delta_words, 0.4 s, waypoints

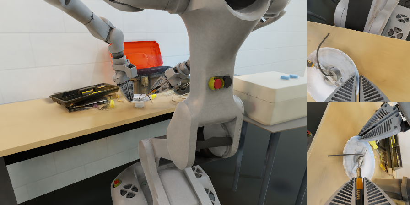R 0 317 1070, -72 63 29, -47 -75 46, 14. L -127 347 1015, 17 97 17, -68 24 -70, 6. Camera 406, 0 34 94, 100 0 0

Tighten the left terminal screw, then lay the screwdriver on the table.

R right 2 away 1 tipaway 5 ccw 3 close 14 L right 0 tipaway 0 close 6
